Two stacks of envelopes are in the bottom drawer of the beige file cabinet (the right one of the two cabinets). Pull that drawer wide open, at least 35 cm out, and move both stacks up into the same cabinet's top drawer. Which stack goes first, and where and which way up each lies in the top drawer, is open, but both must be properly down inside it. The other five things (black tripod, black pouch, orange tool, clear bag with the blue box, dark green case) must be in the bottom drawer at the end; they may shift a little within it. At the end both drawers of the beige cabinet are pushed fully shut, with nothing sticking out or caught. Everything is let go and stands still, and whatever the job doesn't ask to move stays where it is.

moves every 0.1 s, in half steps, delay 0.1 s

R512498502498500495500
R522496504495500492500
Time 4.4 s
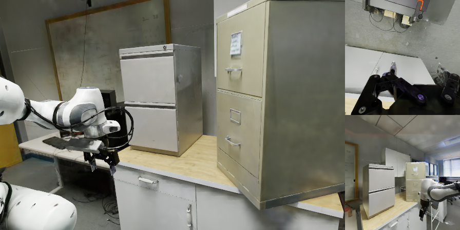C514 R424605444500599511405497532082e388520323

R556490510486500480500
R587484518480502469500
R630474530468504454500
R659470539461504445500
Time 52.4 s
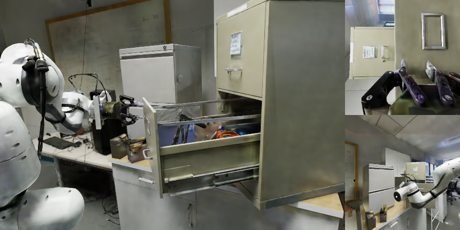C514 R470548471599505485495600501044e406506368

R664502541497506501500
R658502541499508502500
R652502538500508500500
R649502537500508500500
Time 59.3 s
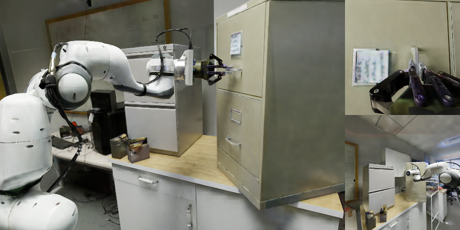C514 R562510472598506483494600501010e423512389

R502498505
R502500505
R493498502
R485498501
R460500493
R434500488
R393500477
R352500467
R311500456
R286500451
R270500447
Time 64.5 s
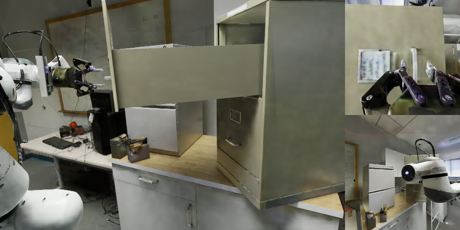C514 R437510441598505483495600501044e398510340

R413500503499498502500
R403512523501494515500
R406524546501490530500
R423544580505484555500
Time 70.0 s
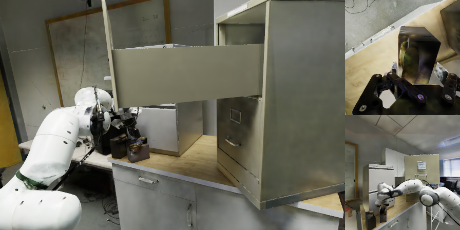C514 R438618561521597510448503585077e413546434

R496522499501500509500
R497514497501500509500
R495508496501502509460
R495508496501502509460
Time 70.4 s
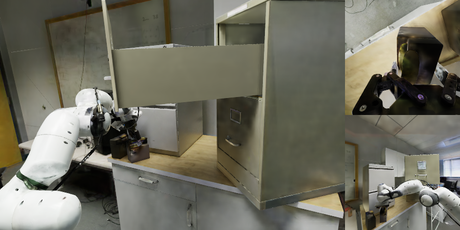C514 R438620562521597510448503585076e413547435

R495508496501502509460
R491514495501500509460
R491516495499500508460
R491516495499500508460
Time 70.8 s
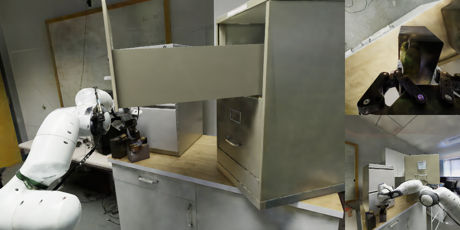C514 R438619562521597510448502585058e413547434

R491516495499500508460
R491516495499500508490
R491516495499500508490
R491516495499500508490
R491516495499500508490
R491516495499500508490
R491516495499500508490
R491516495499500508490
R491516495499500508490
R491516495499500508490
R491516495499500508490
R491516495499500508490
R491516495499500508490
R491506495499500508490
R493496495500502506490
R493466497500502504490
R494434498501502503490
R487386495500492494490
R480344490499484487490
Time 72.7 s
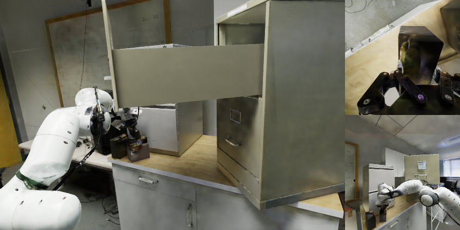C514 R438617562521597511448501586058e413546434

R474312479497470480490
R472296472496460477490
R476294463494450476490
R480296456492446476490
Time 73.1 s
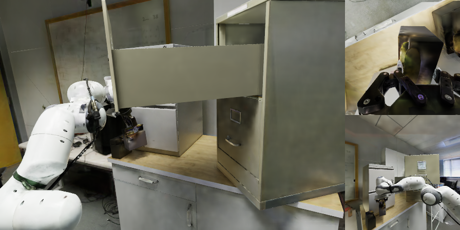C514 R433595562527595515438505578058e410542431

R484302451493442474490
R483304449493440474490
R481308444493438474490
R478308440491436473490
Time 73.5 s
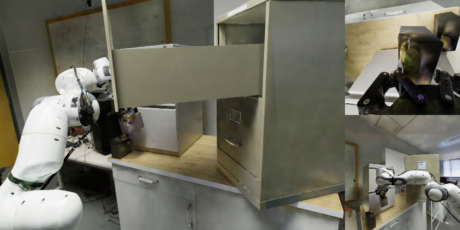C514 R430567558533592522420514559058e407533425

R478310438494436470490
R479310436495436468490
R480312435496438466490
R479314430496440464490
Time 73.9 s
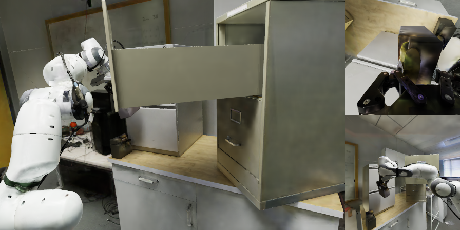C514 R426541551536587533409526532058e405526417

R482314429497442463490
R483314427499444463490
R488314425502446462490
R492314426504448461490
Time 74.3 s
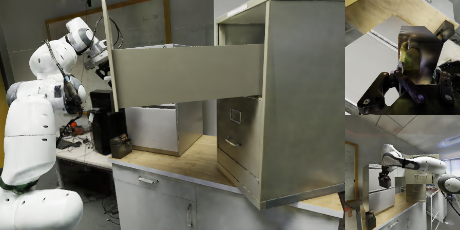C514 R422515543539580544409541507058e403520409

R499316423507452460490
R503316424510456461490
R516318425514460463490
R527318423515462465490
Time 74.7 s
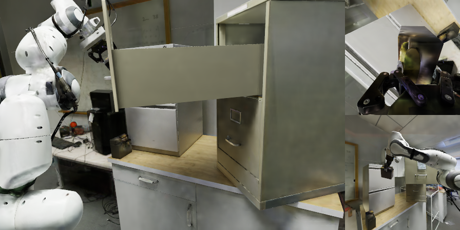C514 R421490533541572557417555489058e403515400

R548326420517466468490
R563332417518470470490
R578344412518476475490
R584352408517478477490
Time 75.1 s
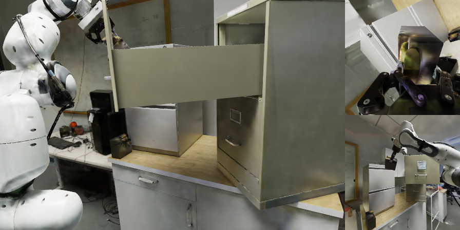C514 R427466522541561568428567483058e405511393

R591370402515482482490
R595386397512486485490
R599414390506492489490
R603436387503494493490
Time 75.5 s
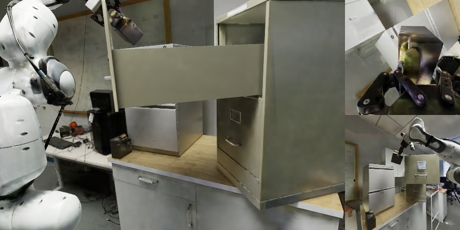C514 R442450508541553574434573484058e408509386

R607470380494498500490
R610500373485500505490
R605532369477500510490
R596550370473500515490
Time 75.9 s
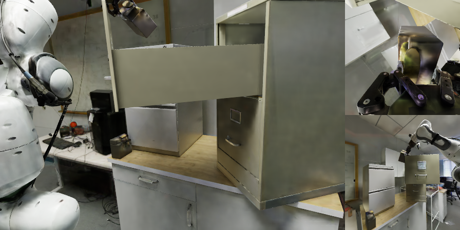C514 R460447491542557571431571484058e411508380

R579572372469498520490
R565584373466498523490
R548592379464496527490
R535596385463494529490
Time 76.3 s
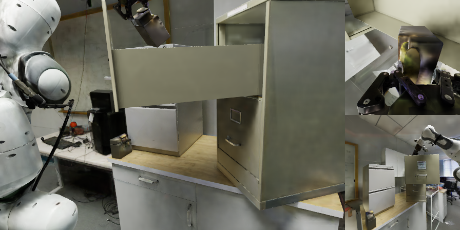C514 R474459471536573558422558476058e414508376

R520582403469492527490
R512568419474490522490
R503544446484490515490
R499528463489490511490
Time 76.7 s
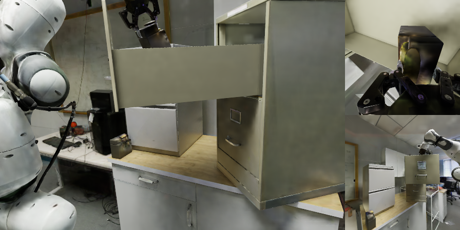C514 R480474456524587544414540468058e417508374

R494512481494490504490
R491500490497490501490
R491492495500490500490
R491490496501492498490
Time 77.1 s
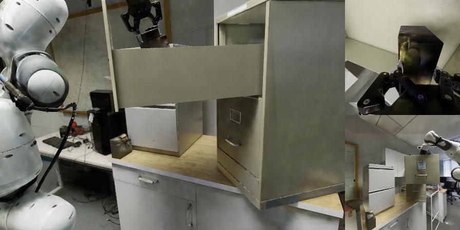C514 R480478453520589540413535466058e417508374

R493488495501492498490
R493486495501492496490
R493486495501492496490
R496488499
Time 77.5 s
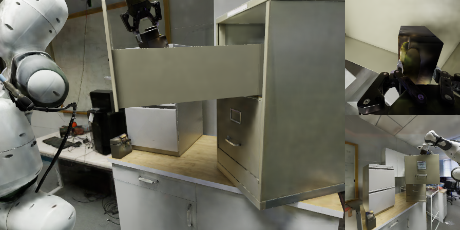C514 R479477453519589541413535464058e418508374

R497494501
hold
R500502504
hold
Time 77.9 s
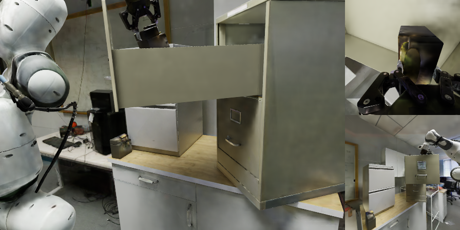C514 R479476452519589542415536462058e418508374

hold
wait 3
R501506492499502504490
R501512485496502505490
R503534469489502513490
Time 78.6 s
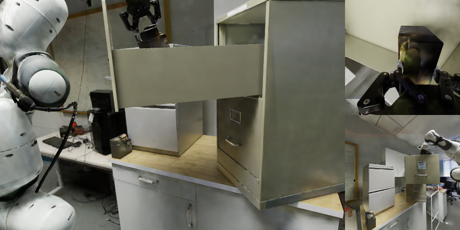C514 R479477452519589541414536462058e418508374

R506552455484502520490
R511580438477500528490
R515600427472500534490
R512606428474500535490
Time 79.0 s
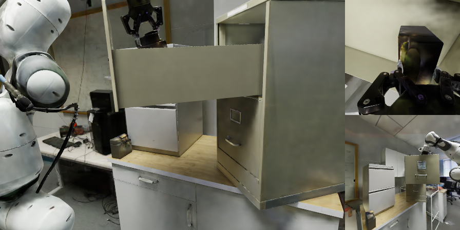C514 R480484445511594532411524461058e419508374

R510606435476502536490
R501590451485500529490
R493578463489500524490
R486560475496498516490
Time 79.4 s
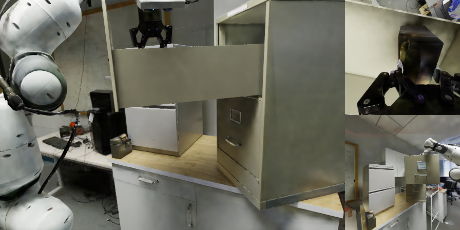C514 R484498437498598520408506461058e420508372

R484550481498498510490
R485540488502498505490
R484538492
R485528494
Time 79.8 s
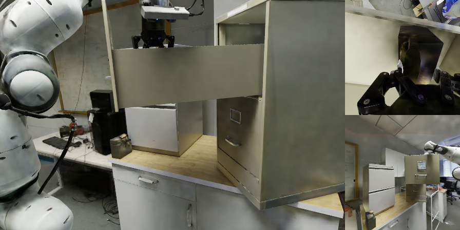C514 R483504435492598518408500460058e418507369

R488522493
R489518494
R489516494
R491516496
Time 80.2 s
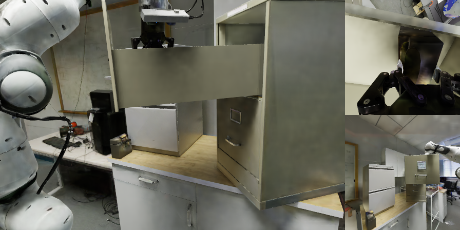C514 R483505435492598520408500460058e416507366

R491516496
R491516496
R493514497
R493514497
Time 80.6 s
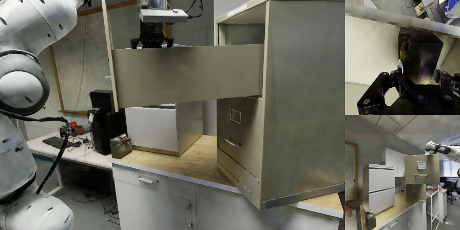C514 R482506435493598520409502459058e415507364

R494514498496500505490
R494514500496500505490
R494514500494500504490
R494514500496500505490
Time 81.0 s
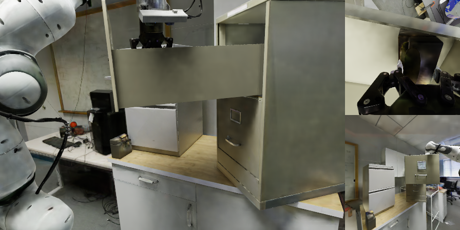C514 R482506434494598521409503459058e414507363

R497506501496500505490
R499498502496500505490
R499498502496500505519
R499498502496500505519
R499498502496500505519
R501498503496500505514
